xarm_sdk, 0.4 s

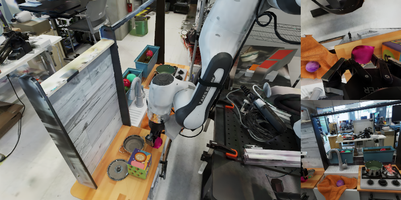R 572 127 217, 4 1 -100, 20 98 2, 54. Camera 437 581 883, 25 -71 -66, -94 -34 1
arm.set_servo_cartesian([572.3, 126.7, 217.5, 179.0, 2.3, 168.3])
arm.set_gripper_position(521)

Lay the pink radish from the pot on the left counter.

arm.set_servo_cartesian([577.6, 124.6, 203.4, 179.1, 3.6, 166.2])
arm.set_gripper_position(141)
